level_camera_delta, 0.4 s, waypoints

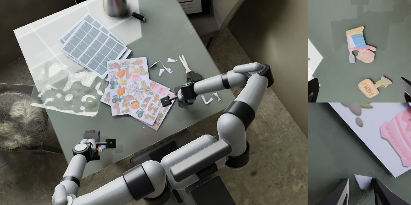R 140 1379 351, 0 100 0, -32 0 95, 27. L -275 1335 118, 0 100 1, 5 1 -100, 86. Camera 1391, 0 97 24, 100 0 0

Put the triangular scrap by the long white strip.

R501502501501499499479 L500500500500500500501
